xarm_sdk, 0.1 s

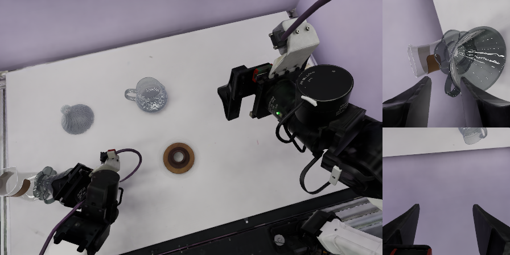R 340 -160 359, 90 21 -39, -15 97 17, 89. L 288 309 121, 73 53 -44, -27 -37 -89, 36. Camera 138 -3 781, 31 -8 -95, -25 -97 0
right.set_servo_cartesian([339.9, -159.6, 359.3, 156.5, 64.7, 167.4])
right.set_gripper_position(850)
left.set_servo_cartesian([287.5, 308.6, 121.2, -116.4, -7.5, -50.2])
left.set_gripper_position(343)

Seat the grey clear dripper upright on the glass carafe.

right.set_servo_cartesian([339.9, -159.6, 359.3, 156.4, 64.7, 167.3])
left.set_servo_cartesian([293.4, 301.8, 119.3, -116.6, -6.9, -52.1])
left.set_gripper_position(345)
